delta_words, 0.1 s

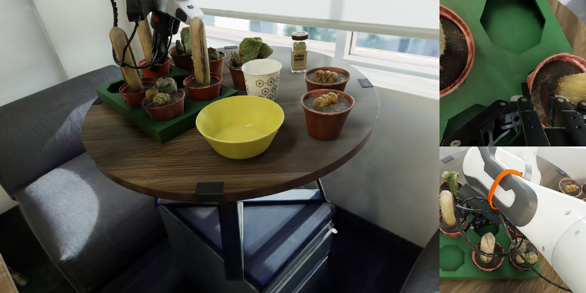R -222 303 831, -45 88 12, -19 -23 95, 19. Camera 379, -7 59 80, 99 11 0

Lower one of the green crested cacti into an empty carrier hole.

R right 11 up 27 near 6 tipnear 1 open 1
